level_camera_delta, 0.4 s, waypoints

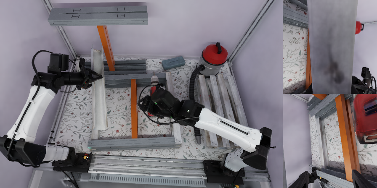R 14 691 325, -58 68 45, 74 67 -7, 73. L -211 644 444, 72 58 39, 59 -80 10, 33. Camera 955, -1 87 49, 100 1 0

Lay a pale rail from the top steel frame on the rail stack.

R498448504506492536505 L584476510510498453477
